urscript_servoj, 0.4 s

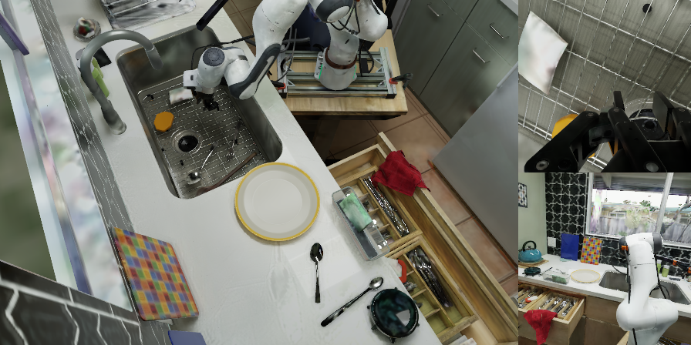R joints -35 29 -33 -127 3 161 -26, 183 -568 129, -16 -24 -96, 64 71 -29, 35. Camera 1115 -334 1382, -45 0 -89, -1 100 0
servoj([-0.6101, 0.5027, -0.5724, -2.2124, 0.0605, 2.8056, -0.4452])
rq_move(155)

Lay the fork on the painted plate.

servoj([-0.7416, 0.3998, -0.3698, -2.2092, 0.1422, 2.6160, -0.7412])
rq_move(154)
